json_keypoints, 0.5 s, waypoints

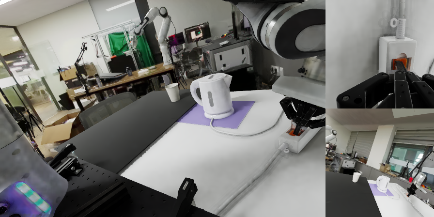R 534 -400 50, 9 27 -96, 33 90 28, 0. Camera 15 -420 379, 67 65 -35, 59 -76 -28
{"arm": {"points": [523.2, -432.0, 164.7, 530.8, -408.6, 46.8, 537.4, -390.6, 52.5]}}

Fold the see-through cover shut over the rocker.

{"arm": {"points": [532.4, -426.6, 217.0, 540.9, -402.6, 99.3, 547.6, -384.6, 105.2]}}
